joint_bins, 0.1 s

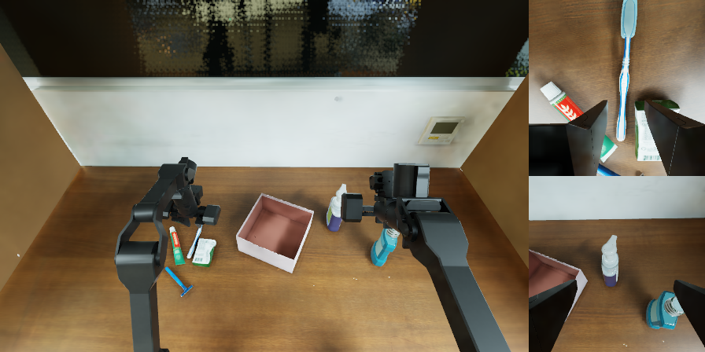R joints -1 71 73 -44 1 1, 353 -253 296, 74 -3 -67, -4 -100 1, 86. L joints 1 130 107 -67 2 9, 437 242 68, 0 -3 -100, -16 -99 3, 34. Camera -48 12 826, 68 0 -73, 0 -100 0

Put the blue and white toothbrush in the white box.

128 128 128 128 128 128 255 127 130 130 128 127 128 98
